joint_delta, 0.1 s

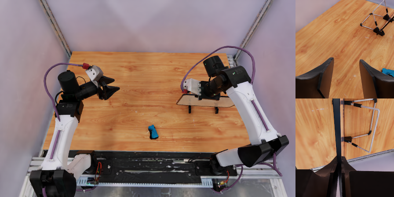R joints 20 81 94 -84 -3 -69, 265 -238 250, 28 17 -94, 96 -4 28, 5. L joints 2 57 51 -6 57 11, 294 178 301, 57 -81 -11, -82 -57 -1, 44. Camera -169 29 956, 51 0 -86, 1 -100 0

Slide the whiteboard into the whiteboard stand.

R473532535471488455495 L500500500500499500501
